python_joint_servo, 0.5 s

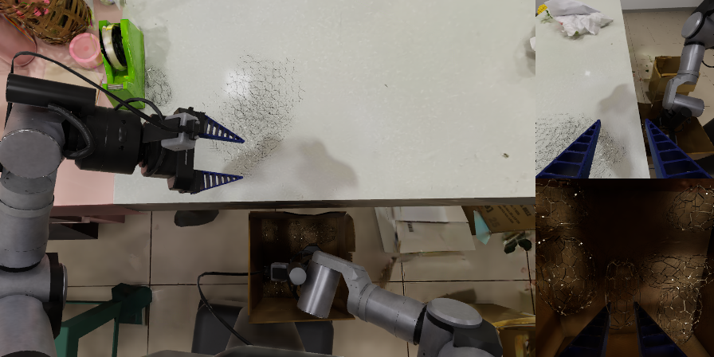R joints -29 -23 81 -72 -20 53 -109, 181 -115 -324, 7 5 -100, 99 13 8, 30. L joints -25 37 5 -112 96 87 139, 344 69 170, 7 -91 -42, -100 -7 0, 57. Camera 213 12 804, 16 1 -99, 11 -99 1
right.servo_j([-0.510, -0.406, 1.417, -1.256, -0.340, 0.926, -1.900])
right.gripper.move(0.030)
left.servo_j([-0.435, 0.638, 0.096, -1.962, 1.683, 1.515, 2.428])
left.gripper.move(0.057)

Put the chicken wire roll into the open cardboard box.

right.servo_j([-0.508, -0.403, 1.419, -1.251, -0.341, 0.924, -1.904])
right.gripper.move(0.026)
left.gripper.move(0.058)
